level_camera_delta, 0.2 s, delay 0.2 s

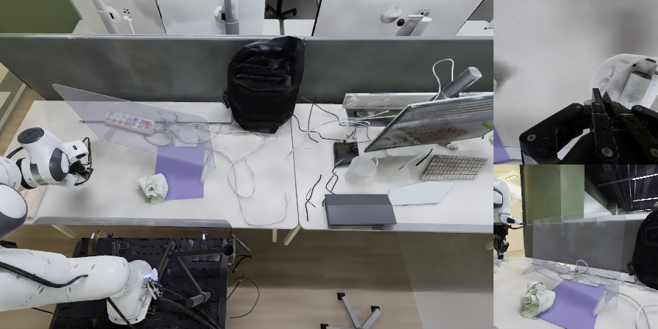R -720 923 403, -15 99 2, -98 -16 12, 5. Camera 1106, -1 90 44, 100 1 0

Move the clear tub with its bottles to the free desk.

R432510494500492501496
